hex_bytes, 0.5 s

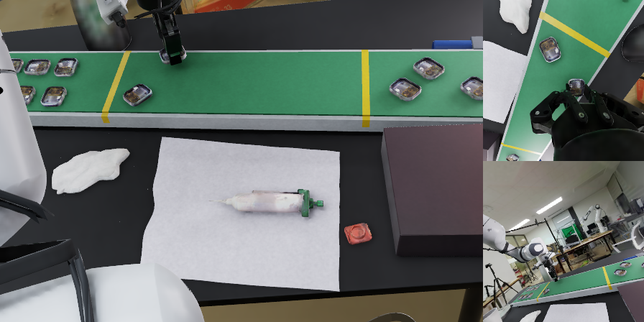R -200 671 841, 0 100 1, -31 -2 95, 39. Camera 748, -8 76 64, 99 11 0

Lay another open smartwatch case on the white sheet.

88748E7CA80C7F8917FF4
